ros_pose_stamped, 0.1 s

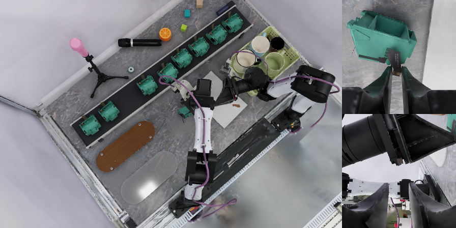R 250 -31 166, 40 92 -2, 0 -2 -100, 26. L 293 49 91, 33 5 -94, 11 -99 -2, 10. Camera 138 300 1402, 15 -12 -98, -62 -78 0
right_pose: {position: {x: 0.2499, y: -0.0314, z: 0.1659}, orientation: {x: -0.700, y: 0.141, z: -0.145, w: 0.685}}
right_gripper: {position: 0.0256}
left_pose: {position: {x: 0.2933, y: 0.0490, z: 0.0913}, orientation: {x: -0.984, y: -0.055, z: -0.169, w: 0.017}}
left_gripper: {position: 0.0097}

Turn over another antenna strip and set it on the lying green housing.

right_pose: {position: {x: 0.2500, y: -0.0314, z: 0.1660}, orientation: {x: -0.700, y: 0.141, z: -0.145, w: 0.685}}
right_gripper: {position: 0.0257}
left_pose: {position: {x: 0.2903, y: 0.0513, z: 0.0831}, orientation: {x: -0.986, y: -0.050, z: -0.155, w: 0.025}}
left_gripper: {position: 0.0052}
